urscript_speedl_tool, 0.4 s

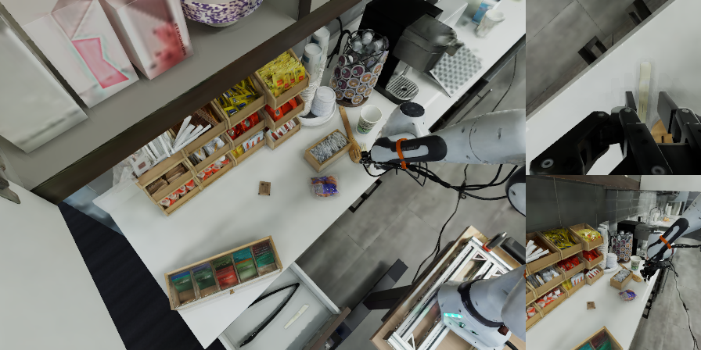R 438 1005 541, 0 100 0, -100 0 -5, 28. Camera 1037, 0 90 44, 100 0 0

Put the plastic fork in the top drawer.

speedl(in_tool([0.001, 0.003, 0.029, 0.00, 0.00, -0.02]), a=5)
rq_move(175)
